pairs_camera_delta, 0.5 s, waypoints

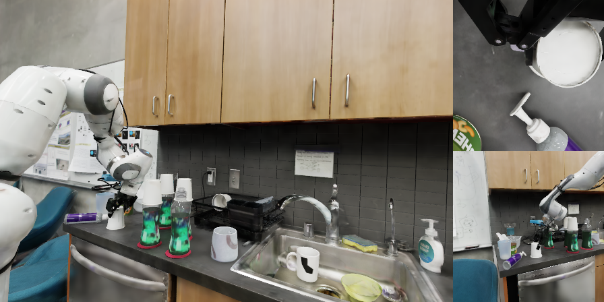R -517 295 1028, -49 84 22, -44 -2 -90, 62. Camera 499, 4 -100 0

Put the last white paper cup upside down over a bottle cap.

position x=+4 y=-15 z=+0 rotation rx=-0.1 ry=-0.1 rz=+0.0 grip=+1
